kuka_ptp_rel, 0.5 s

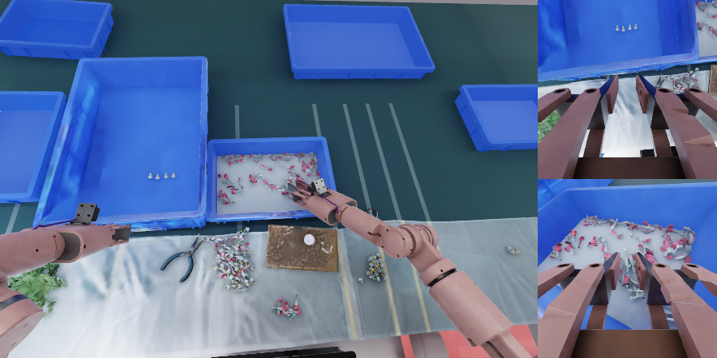R joints -32 98 94 -16 27 25 -20, 700 -36 49, 65 40 -65, 40 -90 -16, 20. L joints -136 -81 107 -101 -22 117 -35, 555 364 190, 37 -3 -93, -9 -100 0, 25. Camera 388 105 755, 43 -8 -90, -6 -100 6

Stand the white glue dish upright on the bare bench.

R: PTP_REL {A1 -6.80, A2 -4.83, A3 -14.62, A4 -28.96, A5 -3.57, A6 18.63, A7 21.55}
R: GRIP(20.3)
L: GRIP(26.2)
